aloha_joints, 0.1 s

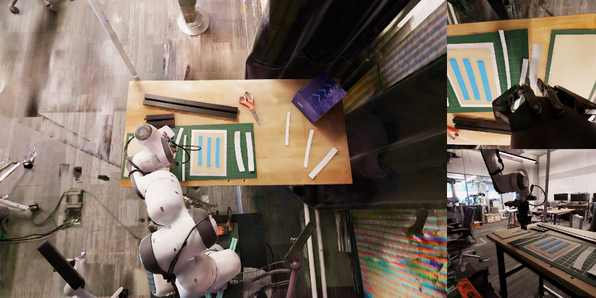R joints 24 15 -1 -124 -3 137 31, 518 217 65, 0 0 -100, 8 100 0, 20. Camera 225 -60 1308, 24 -1 -97, -3 -100 0
[0.426, 0.254, -0.022, -2.157, -0.060, 2.395, 0.533, 0.22]

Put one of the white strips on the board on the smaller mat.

[0.478, 0.292, -0.009, -2.099, -0.062, 2.372, 0.596, 0.00]
